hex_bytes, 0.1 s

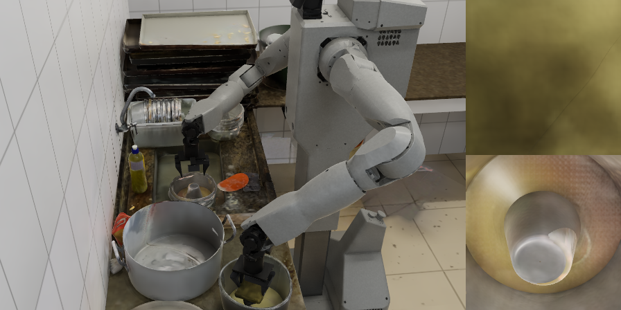R -158 1244 1691, 1 100 -1, -99 1 -14, 85. L 56 1196 1055, -1 100 -2, 92 1 -40, 68. Camera 1315, 0 56 83, 100 0 0

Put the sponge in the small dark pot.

8008008008008008000A88207F18A97F880F804514
